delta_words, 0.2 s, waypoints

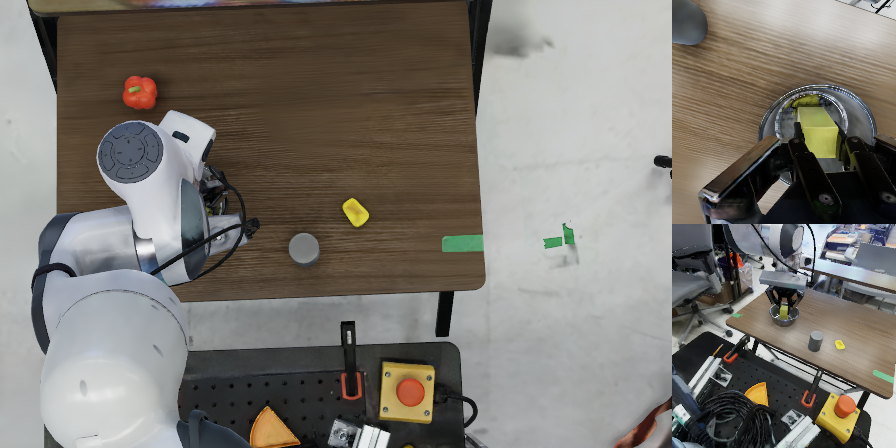R -206 1250 194, 2 100 -2, -94 1 -33, 30. Camera 1308, 0 99 14, 100 0 0

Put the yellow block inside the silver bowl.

R left 5 down 10 away 11 tipaway 1 tipleft 1 close 30
